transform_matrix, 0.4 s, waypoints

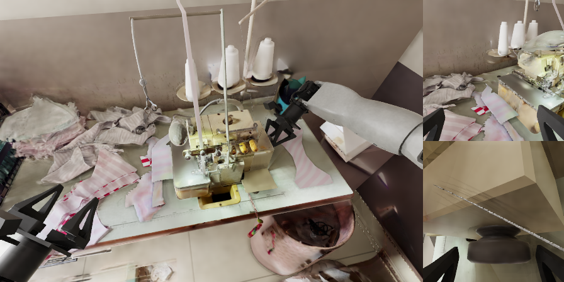R 612 -239 58, -41 72 -57, 82 1 -58, 76. L 402 290 232, 87 -49 0, -49 -87 0, 89. Base. Head -10 50. Camera 169 52 622, 64 -11 -76, -18 -98 0
right matrix: 0.411 0.816 -0.406 0.612 0.696 0.006 0.718 -0.239 0.588 -0.578 -0.566 0.058; gripper: 0.076
left matrix: 0.004 -0.495 0.869 0.402 -0.002 -0.869 -0.495 0.290 1.000 0.001 -0.004 0.232; gripper: 0.089
base: 0.000 0.000 0.000
head: -0.175 0.866

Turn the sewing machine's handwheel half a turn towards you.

right matrix: 0.463 0.761 -0.455 0.608 0.700 0.000 0.714 -0.234 0.543 -0.649 -0.533 0.049; gripper: 0.073
left matrix: 0.006 -0.493 0.870 0.402 -0.002 -0.870 -0.493 0.291 1.000 0.001 -0.006 0.232; gripper: 0.088
